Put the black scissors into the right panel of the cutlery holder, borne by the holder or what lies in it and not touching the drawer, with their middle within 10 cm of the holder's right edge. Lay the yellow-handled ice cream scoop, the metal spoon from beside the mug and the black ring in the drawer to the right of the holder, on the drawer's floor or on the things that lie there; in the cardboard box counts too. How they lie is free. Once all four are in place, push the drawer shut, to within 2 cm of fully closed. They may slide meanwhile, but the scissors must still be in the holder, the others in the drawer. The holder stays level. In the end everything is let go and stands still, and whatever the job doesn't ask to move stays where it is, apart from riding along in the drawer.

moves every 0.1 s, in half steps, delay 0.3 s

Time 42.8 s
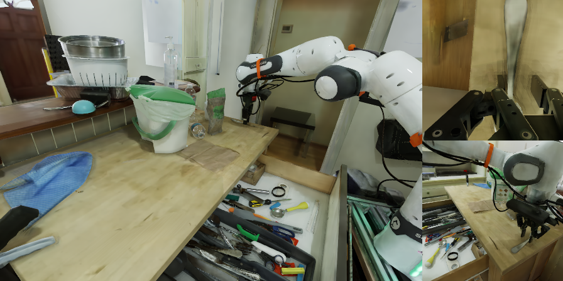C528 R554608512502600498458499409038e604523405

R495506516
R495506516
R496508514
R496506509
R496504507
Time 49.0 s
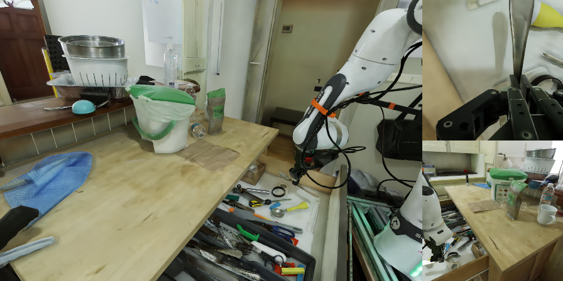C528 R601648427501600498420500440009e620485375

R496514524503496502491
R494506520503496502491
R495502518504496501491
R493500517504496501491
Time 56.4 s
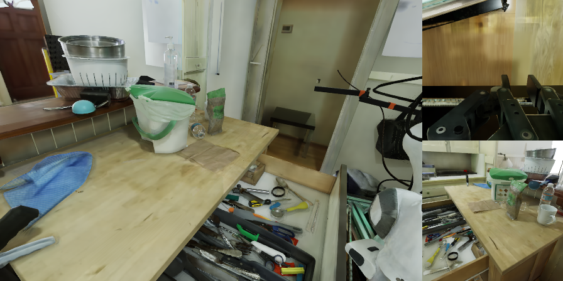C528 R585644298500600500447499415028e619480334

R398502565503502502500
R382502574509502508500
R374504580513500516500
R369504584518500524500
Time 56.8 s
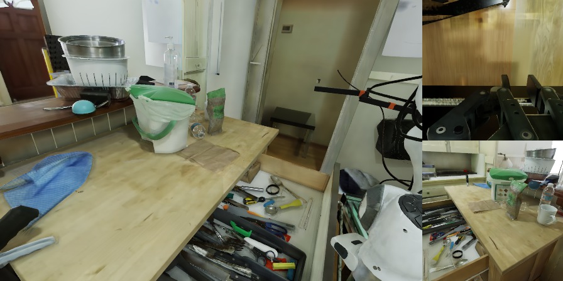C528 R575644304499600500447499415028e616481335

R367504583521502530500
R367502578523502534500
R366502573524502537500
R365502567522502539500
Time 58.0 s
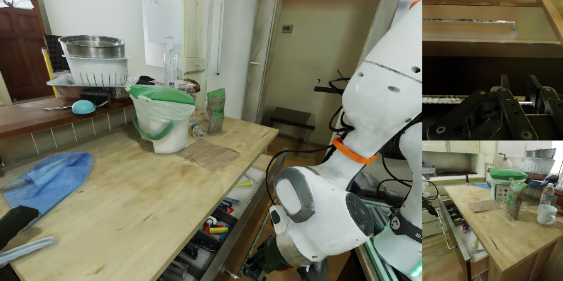C528 R525645337459587527446501416028e599492330

R412504540e456532531
R429504528495496497500
R446504517495498497500
R458504509495498497500
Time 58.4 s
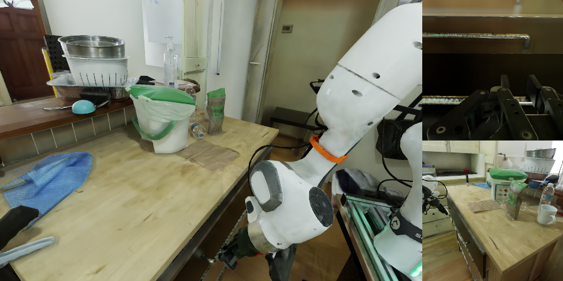C528 R513645345457585529446501416028e594496331

R466504504495496497500
R477504499493496496500
R485504497493496496500
R488502497495498497500
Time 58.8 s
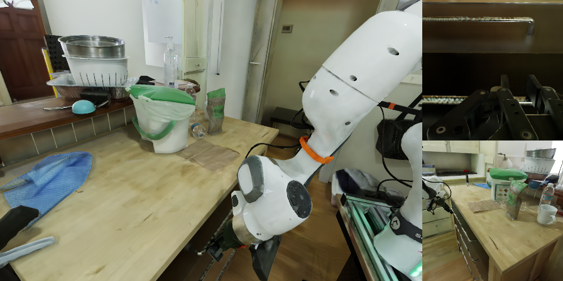C528 R506645349457585529446502416028e591498333

R489500498495498497500
R489500498495498497500
R489498498494498498500
R491498499
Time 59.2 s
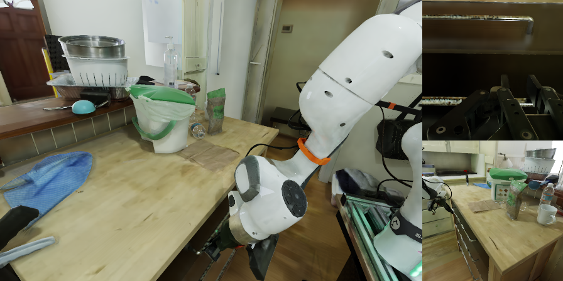C528 R505646349458586529446502416028e590499334

R491498499
R493498500
R494498498
R497498498
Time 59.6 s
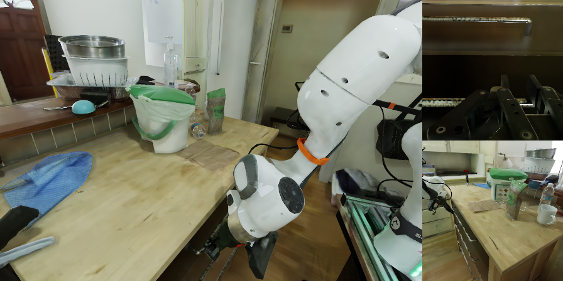C528 R505646349458587527447500415028e589499334

R498498496
R501498496
R501498496
hold
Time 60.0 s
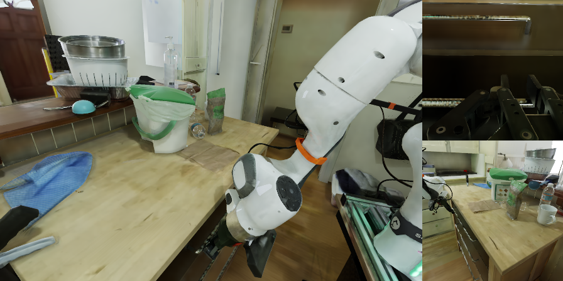C528 R504646349458587526447500415028e589500335

hold
hold
hold
hold
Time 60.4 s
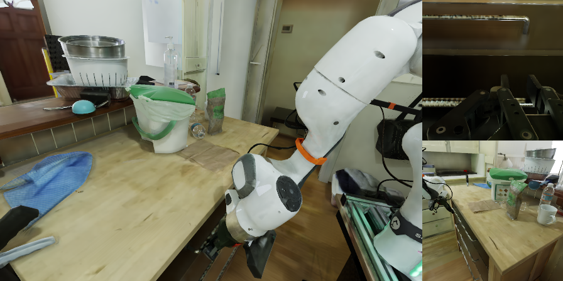C528 R504646348458587526447500415028e589500335

hold
R520490492501500498540
R536480481501500498540
R566464462503500499540
R596450448503500499540
R606448448501502498540
R606448452500504500531
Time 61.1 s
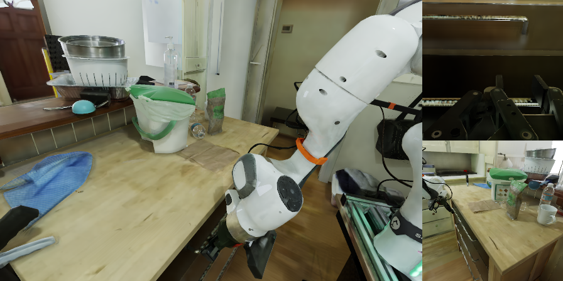C528 R506644346457587526448500415054e592497334

R582462473500504500521
R561476487501506498512
R544490498
R533498500
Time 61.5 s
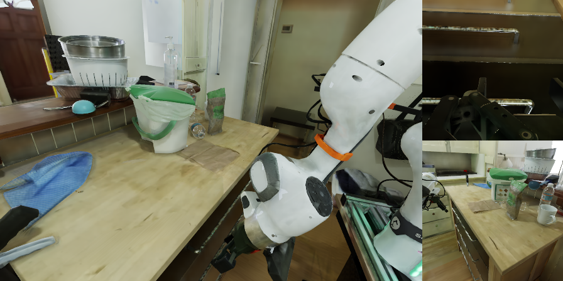C528 R515638339457586525449500414086e598491333

R529502500
R526502500
R523500498
R514496500
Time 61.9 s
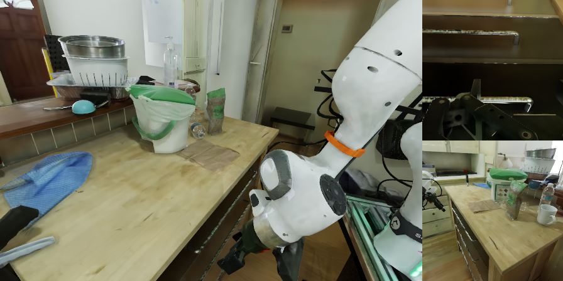C528 R517637339457586526448500415089e602489334

R509494501
R502496504
R499498504
R498500503
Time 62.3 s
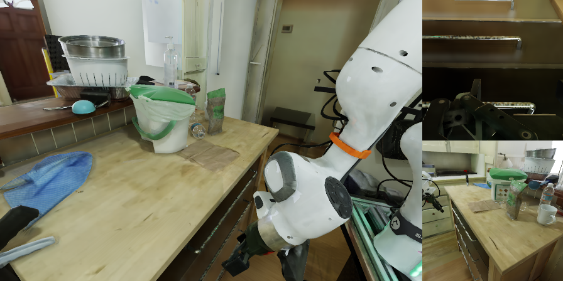C528 R520637338458587527447501415089e603488334

R496502502
hold
hold
R497502498
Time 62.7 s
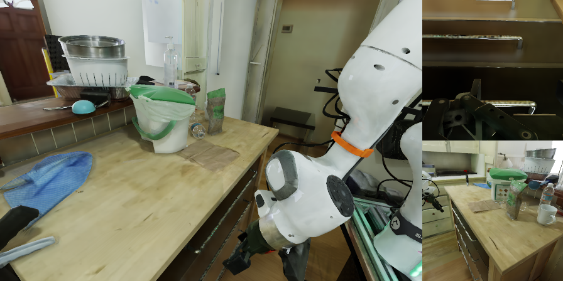C528 R520637339458587527447501415089e604488334

R497502498
R497502498
hold
hold
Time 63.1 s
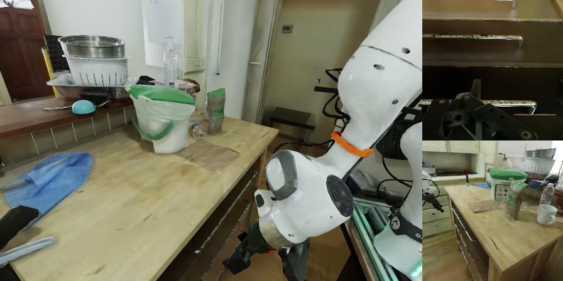C528 R520636339458587527447501415089e604488334

hold
hold
hold
hold
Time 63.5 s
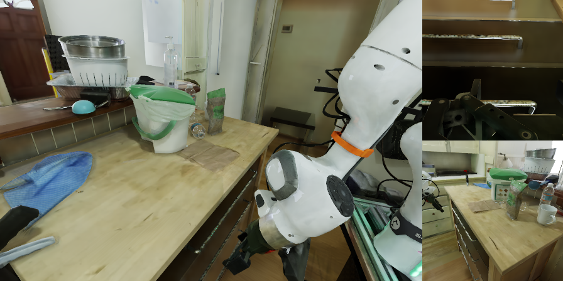C528 R520636339458587527447501415089e604488334

hold
hold
R500504500
R500504500
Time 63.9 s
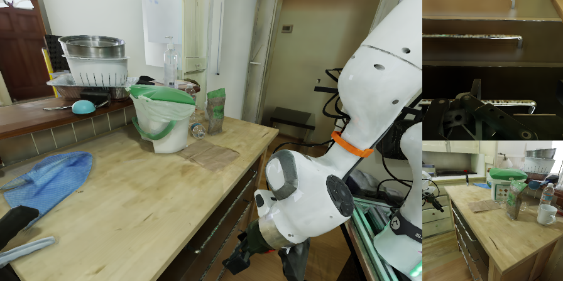C528 R520636339458587527447501415089e604488334

R500504500
done
